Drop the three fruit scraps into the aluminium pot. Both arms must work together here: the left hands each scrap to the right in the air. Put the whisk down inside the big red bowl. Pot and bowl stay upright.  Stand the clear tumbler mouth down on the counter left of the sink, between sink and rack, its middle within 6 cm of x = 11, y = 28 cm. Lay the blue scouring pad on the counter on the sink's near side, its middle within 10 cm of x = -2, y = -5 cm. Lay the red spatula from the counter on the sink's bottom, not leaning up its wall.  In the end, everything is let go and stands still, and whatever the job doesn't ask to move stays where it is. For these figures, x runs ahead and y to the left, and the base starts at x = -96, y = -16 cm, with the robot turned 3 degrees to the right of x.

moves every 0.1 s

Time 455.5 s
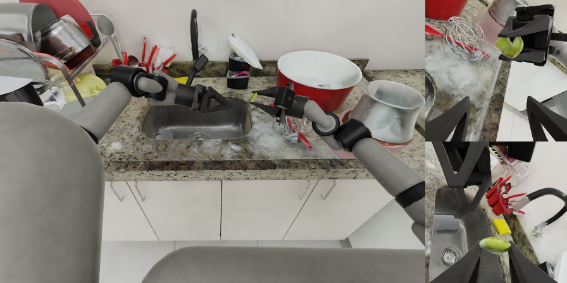C545 R524585381412507547527427562026e597586276 L505589376595532504522444420056e427568294

R531492514494504500500 L461501503498496506500
R533495515493505499500 L461505500497495508495
R532495514493504499500 L463507498496495509495
R533494515493504499500 L462508498495494511492
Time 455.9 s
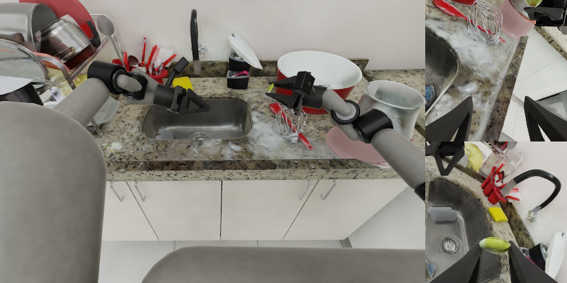C545 R536582386415511551531433567026e601581276 L490593376590543508534444425050e421564291

R533493515493504499500 L464508497495494511500
R533493514493504499500 L463507498496493512500
R533493514493505499500 L463508497496493512500
R534494513493505499500 L463508497496493512500
